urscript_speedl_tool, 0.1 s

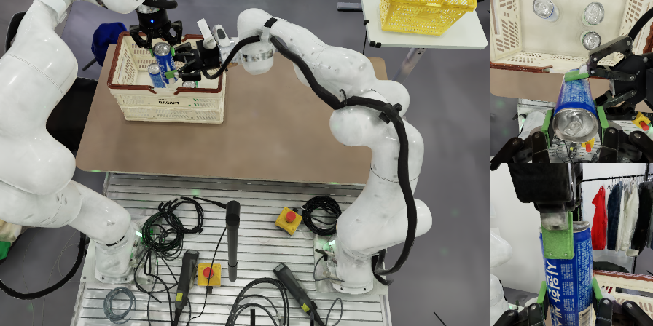R -224 822 717, -95 1 -31, -31 0 95, 54. L -223 754 716, 0 100 -1, 99 0 15, 54. Camera 1130, 2 90 43, 100 -2 0

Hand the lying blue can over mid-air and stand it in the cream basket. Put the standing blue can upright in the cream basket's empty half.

speedl(in_tool([0.000, 0.000, 0.000, 0.00, 0.00, 0.00]), a=5) # right
rq_move(195) # right
speedl(in_tool([0.000, 0.000, 0.000, 0.00, 0.00, 0.00]), a=5) # left
rq_move(215) # left
